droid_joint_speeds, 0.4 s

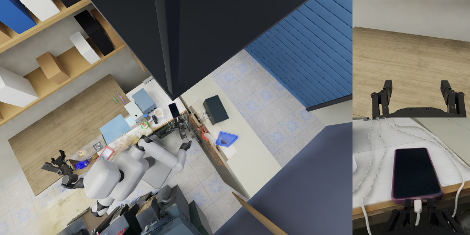R joints -69 0 37 -79 58 -42 31, -52 -578 3, 74 -62 -24, -64 -77 0, 24. L joints -11 8 -3 -116 -8 51 -9, 573 237 256, 96 -13 -25, -13 -99 2, 72. Camera -209 -324 1353, 13 -19 -97, -84 -54 -1

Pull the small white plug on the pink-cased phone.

[-0.05, 0.06, -0.07, 0.00, 0.04, -0.04, -0.04, 1.00, 0.00, 0.00, 0.00, 0.00, 0.00, 0.00, 0.00, 0.00]
